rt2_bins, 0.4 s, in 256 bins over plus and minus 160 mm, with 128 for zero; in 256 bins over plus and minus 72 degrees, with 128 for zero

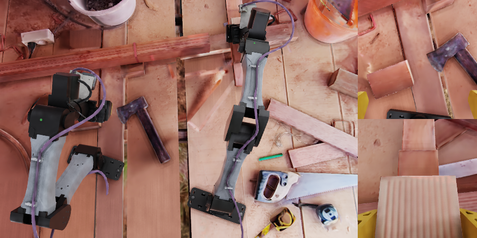R 621 -114 116, 64 26 -72, 40 -92 2, 68. L 168 255 217, 40 5 -91, 14 -99 0, 93. Camera 32 -79 1097, 20 7 -98, 32 -95 0

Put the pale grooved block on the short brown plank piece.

0 128 128 127 128 128 128 182 128 128 128 128 128 128 0
